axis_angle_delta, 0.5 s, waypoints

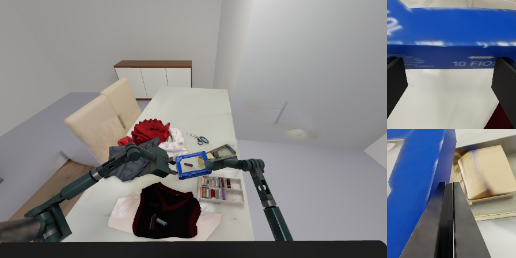R 578 -107 115, 59 39 -71, 38 -91 -18, 0. L 532 107 111, 15 -59 -80, -97 -25 1, 60. Base. Camera 104 0 780, 76 -1 -66, 0 -100 0

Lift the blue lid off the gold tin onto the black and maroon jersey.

right position: -2.1 2.1 -0.7; rotation: 0.08 0.17 -0.98 1.8
left position: -1.4 2.2 -0.5; rotation: 0.02 0.11 -0.99 1.9; gripper: 6.0
base: -0.1 0.1 -0.1
